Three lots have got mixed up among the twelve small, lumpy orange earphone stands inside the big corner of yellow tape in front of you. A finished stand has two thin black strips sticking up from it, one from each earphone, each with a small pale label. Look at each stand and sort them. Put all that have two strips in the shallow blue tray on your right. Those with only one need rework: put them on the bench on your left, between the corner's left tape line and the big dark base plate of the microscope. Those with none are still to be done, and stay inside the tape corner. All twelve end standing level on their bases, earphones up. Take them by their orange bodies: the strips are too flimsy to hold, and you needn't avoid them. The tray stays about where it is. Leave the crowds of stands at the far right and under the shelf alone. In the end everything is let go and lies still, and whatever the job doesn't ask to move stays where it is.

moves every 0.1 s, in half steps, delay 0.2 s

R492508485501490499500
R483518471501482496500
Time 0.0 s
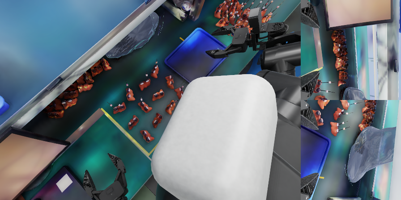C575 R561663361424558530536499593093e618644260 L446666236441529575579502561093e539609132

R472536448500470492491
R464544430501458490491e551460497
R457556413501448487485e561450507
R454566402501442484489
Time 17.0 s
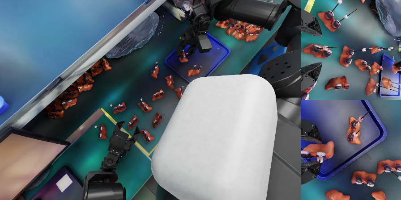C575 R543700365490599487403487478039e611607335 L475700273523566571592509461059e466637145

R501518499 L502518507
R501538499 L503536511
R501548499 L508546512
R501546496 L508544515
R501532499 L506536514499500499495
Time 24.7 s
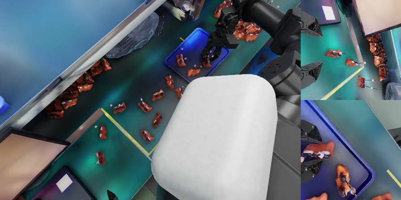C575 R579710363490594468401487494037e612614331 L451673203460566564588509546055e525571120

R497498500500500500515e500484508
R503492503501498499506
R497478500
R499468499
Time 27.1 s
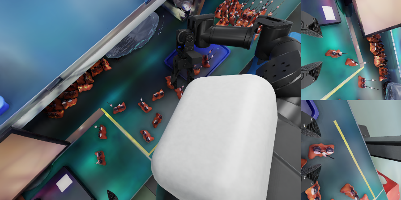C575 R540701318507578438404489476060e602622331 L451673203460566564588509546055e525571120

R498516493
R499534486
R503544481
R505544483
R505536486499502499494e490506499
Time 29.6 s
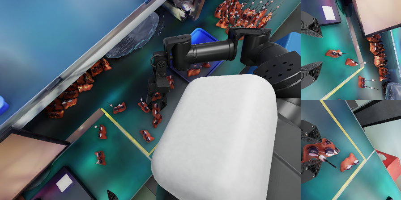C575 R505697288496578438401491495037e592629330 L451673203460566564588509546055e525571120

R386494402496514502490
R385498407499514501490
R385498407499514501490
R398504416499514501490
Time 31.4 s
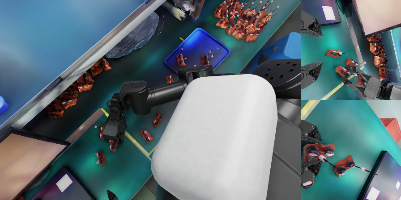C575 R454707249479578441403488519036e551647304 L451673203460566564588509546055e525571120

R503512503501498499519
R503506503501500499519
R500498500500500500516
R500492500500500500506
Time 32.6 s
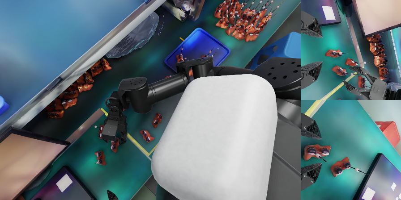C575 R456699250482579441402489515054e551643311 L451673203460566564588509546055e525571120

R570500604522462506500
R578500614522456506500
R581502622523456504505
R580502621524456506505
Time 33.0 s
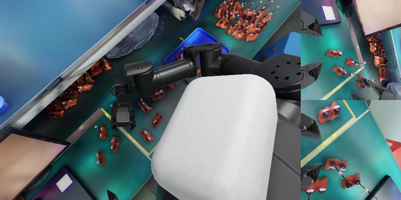C575 R467698264491584446401485492054e556637320 L451673203460566564588509546055e525571120

R574504610522460506500
R567504598519466503500
R549512574514474502500
R535520556511482502500
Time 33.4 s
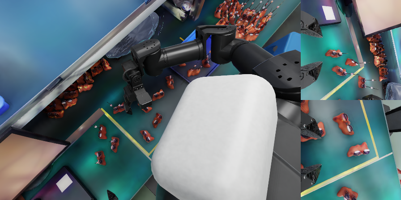C575 R485698289504592461412485456059e564628332 L451673203460566564588509546055e525571120

R518514527506492500500
R508506510
hold
hold
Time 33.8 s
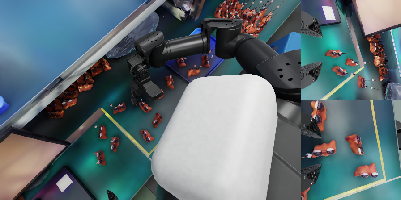C575 R491701298507594467417487446059e566625334 L451673203460566564588509546055e525571120

R501518496
R501534493500496500500
R505544488
R504546490
R505538491499500499495
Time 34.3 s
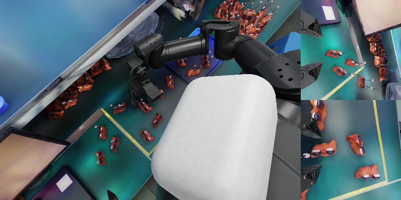C575 R491704298507594468418487445059e566626334 L451673203460566564588509546055e525571120

R505530494499500499495
R504518496500500500464
R506510497500500500466
R503504497500500500475
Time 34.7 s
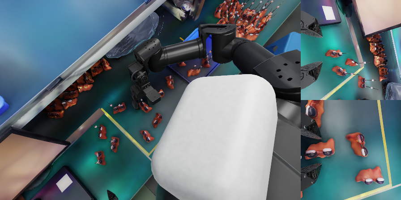C575 R491711297507594467418487444051e564628332 L451673203460566564588509546055e525571120

R503502497500500500486
R503488497500500500486
R503476497499500499486
R500452500
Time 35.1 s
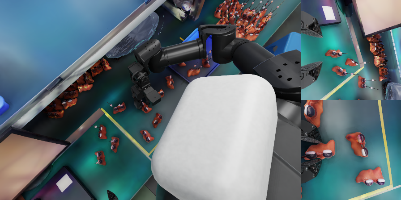C575 R491712296507594468418487444036e565628332 L451673203460566563588509546055e525571120

R496434504
R489432485500502503490
R483440465500506503490
R478464432500510503490
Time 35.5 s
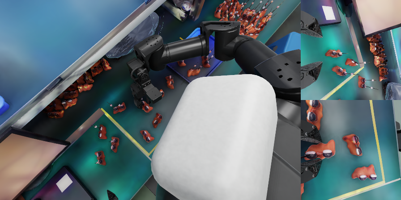C575 R492703296508594467417488445036e566626333 L451673203460566563588509546055e525571120

R473486414501516501490
R473498387499516501490
R471500374497518500490
R469500367497520500490
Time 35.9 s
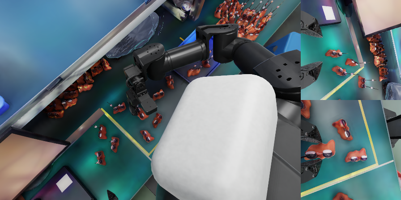C575 R486697283503595468412488454036e564629331 L451673203460566563588509546055e525571120

R471498368497520500490
R472498367497520500490
R471498368497520500490
R475506378497516500490
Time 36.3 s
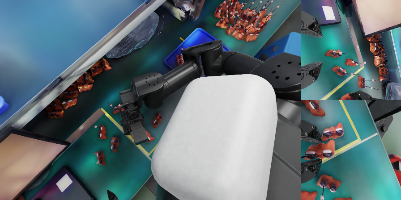C575 R479697258498595467406487470036e556638320 L451673203460566563588509546055e525571120

R478516394499514499490e448518435
R485524424499512499490e459508453
R489522447500508500490
R495514476
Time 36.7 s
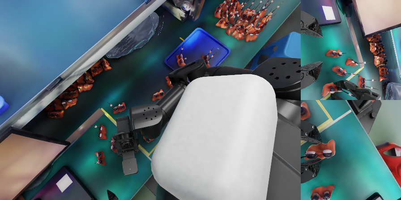C575 R473699236493594466402487482036e546643306 L451673203460566563588509546055e525571120

R501506487
hold
hold
hold
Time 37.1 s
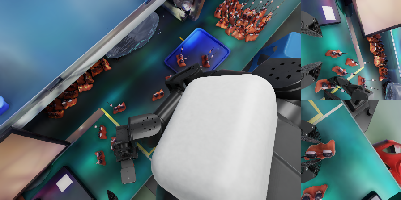C575 R472701231492594467402487485036e544644302 L451673203460566563588509546055e525571120

hold
R500520500
R500538500
R504548501
R504546501
R504532501
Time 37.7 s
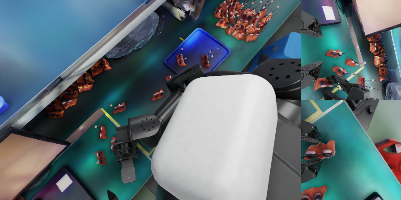C575 R471705231492594467402486485036e544645302 L451673203460566563588509546055e525571120

R504522501
R503512500501500499520
R503506500501500499520
R501498499500500500516
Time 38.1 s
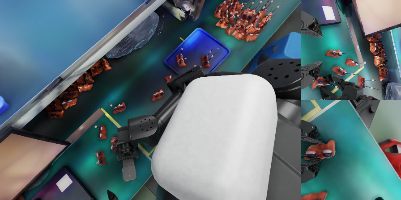C575 R472711231492594467402487485037e546646301 L451673203460566563588509546055e525571120

R501492501500500500506
R501478501
R500464500
R496448502
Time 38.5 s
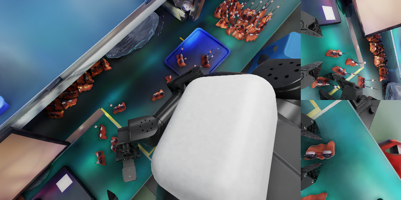C575 R472711231493594467402488485054e545646301 L451673203460566563588509546055e525571120

R494440500
R490450518497508503500
R486464536494518503500e514492529
R485484570489536503500e543500536
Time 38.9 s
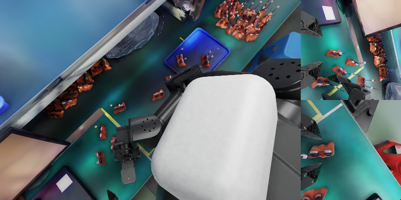C575 R473703231493594468402488486054e544645302 L451673203460566563588509546055e525571120

R482490586486546504500
R484498607483556501500
R482496613479560503500
R482498621477564501505
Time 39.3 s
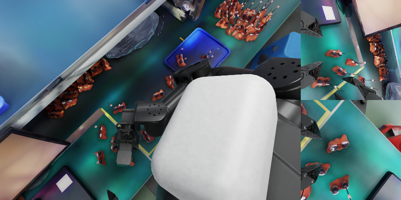C575 R469698246481591464402485514054e553645308 L451673203460566563588509546055e525571120

R481496620479566503505
R479496621478566504500
R481498620478564504500
R483502611480560501500
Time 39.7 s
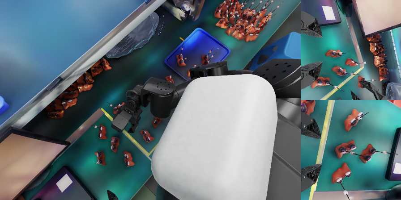C575 R464698270462585464419489558058e567649307 L451673203460566563588509546055e525571120

R485506600483554501500
R488512573487540502500
R494520554490528502500
R497514524493514502500
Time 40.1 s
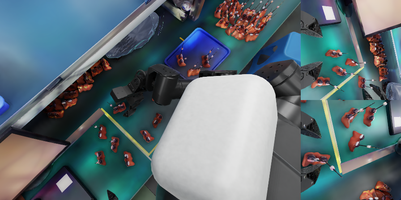C575 R461698289448580471446496584059e573653301 L451673203460566563588509546055e525571120

R500504508
hold
hold
hold
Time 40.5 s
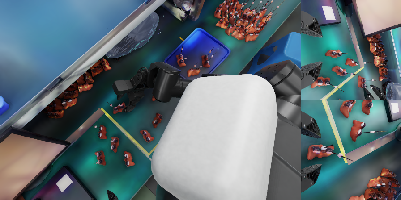C575 R460701296444579474457500590059e574654297 L451673203460566563588509546055e525571120

hold
R494516497500498500500
R490534496500494500500
R493546496
R493546496
R494538495499500499495
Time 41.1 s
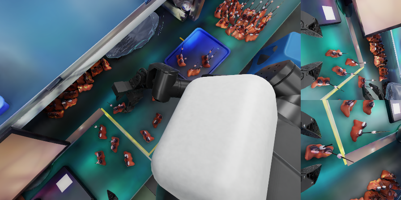C575 R459705295444578473455499589059e574654297 L451673203460566563588509546055e525571120

R497532494500500497495e495496509
R499518499500500497464e497494516
R499508501501498499466
R499502504500500500475
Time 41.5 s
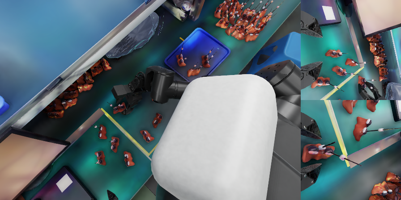C575 R457711294445579472455500589052e573654296 L451673203460566563588509546055e525571120

R500502503500500500487
R500490503500500500487
R500476503500500500487
R497450503
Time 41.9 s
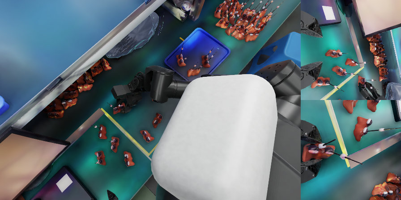C575 R457712294445579472455501589036e573654298 L451673203460566563588509546055e525571120

R497434503e492488530
R511430515503502503490e507486534
R527436530503506503490
R554462551501514501490
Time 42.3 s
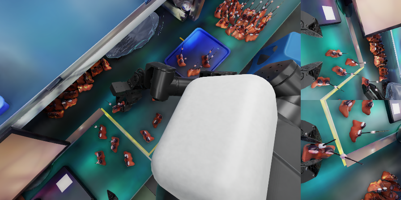C575 R458703295445579472455501589036e573653300 L451673203460566563588509546055e525571120

R574488567500520500490
R598504580499524499490
R608502589500526500490
R613502596501528499490
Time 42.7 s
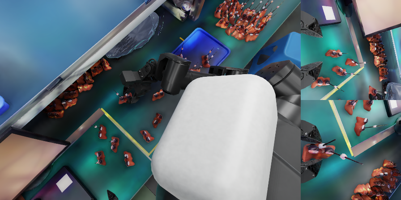C575 R467696304443579477463500593036e581652303 L451673203460566563588509546055e525571120

R611502595500528500490
R611500595500528500490
R615502596500528497490
R615500596501528499490
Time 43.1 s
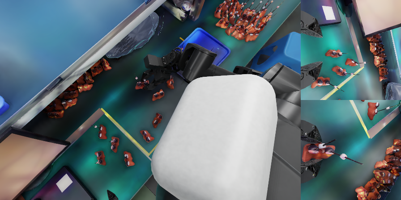C575 R491696324439578489483500599036e602649297 L451673203460566563588509546055e525571120

R614500598500528500490
R615502593500528500490
R617504597500530497490
R617504595499530499490
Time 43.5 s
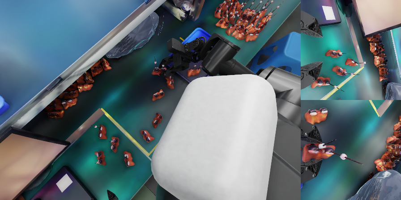C575 R513695343438578501502500600036e614645290 L451673203460566563588509546055e525571120

R614502598500528500490
R615504596500530500490
R615502596500530500490
R604506585500526500490
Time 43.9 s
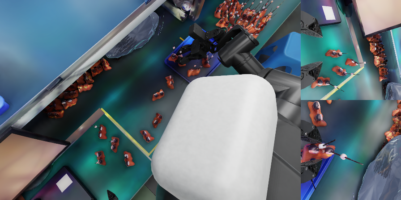C575 R533696360439579511519500598036e619643285 L451673203460566563588509546055e525571120

R593510579500522500490
R568516559500516500490
R550518546500514500490
R524512521500508500490
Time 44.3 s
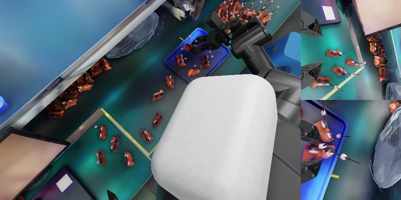C575 R555698379443579523537500593036e620642285 L451673203460566563588509546055e525571120

R508502510
R497498503
R497498503
hold
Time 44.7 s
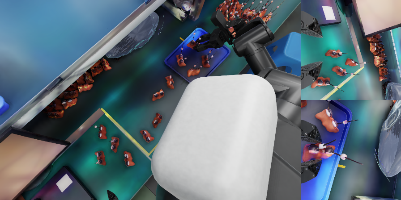C575 R560700383444579526542500591036e620643286 L451673203460566563588509546055e525571120

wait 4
R500520500
R500540500
R501548496
R500544497
R501532499
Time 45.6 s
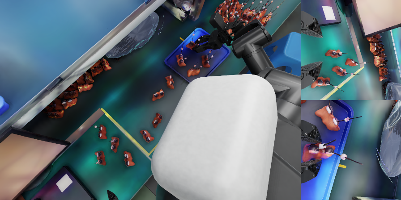C575 R560704383444579526542500591036e619643286 L451673203460566563588509546055e525571120

R500522497
R500510500500500500520
R499506499500500500520
R500498500500500500516
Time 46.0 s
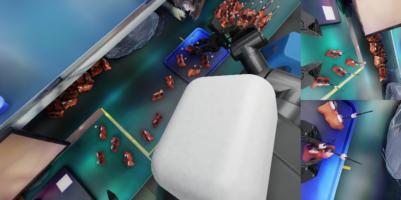C575 R560710383444579526542500591037e618644286 L451673203460566563588509546055e525571120

R500494500500498500506
R500478500
R500464500
R500450500
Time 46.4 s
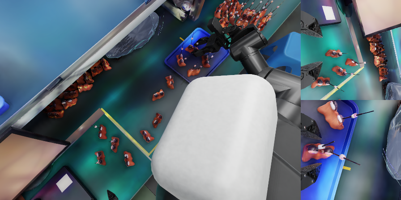C575 R560709383444579525541500591054e618644286 L451673203460566563588509546055e525571120

R501442499
R501444501
R501452501
R501438499
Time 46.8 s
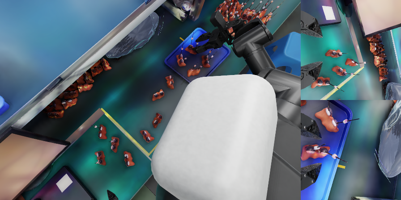C575 R560700383444579525541500591054e620643287 L451673203460566563588509546055e525571120

R501418499
R500406503
R500408503
R500428500
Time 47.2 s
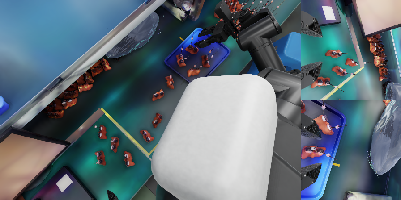C575 R560686383444579525541500591054e622640289 L451673203460566563588509546055e525571120

R499446501
R500472500
R499488501
hold
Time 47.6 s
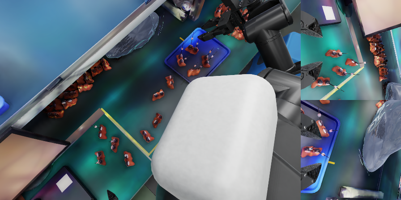C575 R560674383444579526541500591054e624637293 L451673203460566563588509546055e525571120

hold
hold
hold
hold
